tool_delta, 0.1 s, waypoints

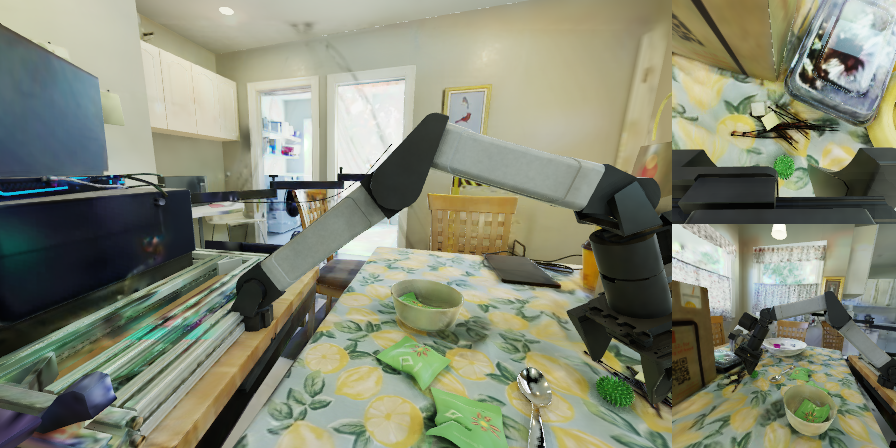R 393 269 322, 42 91 0, 0 -1 -100, 73. Camera 316, 0 19 98, 100 0 0

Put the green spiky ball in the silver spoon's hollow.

R482500523500494502501
